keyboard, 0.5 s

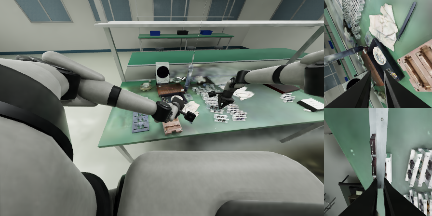R 413 454 449, -4 98 -17, 23 18 96, 8. L 110 389 391, 45 59 67, -42 80 -42, 20. Base. Camera 567, 0 72 70, 100 0 0

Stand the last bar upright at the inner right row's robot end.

R> d66 f18 w13 i8 q4 l6 x8 L> a19 r11 s9
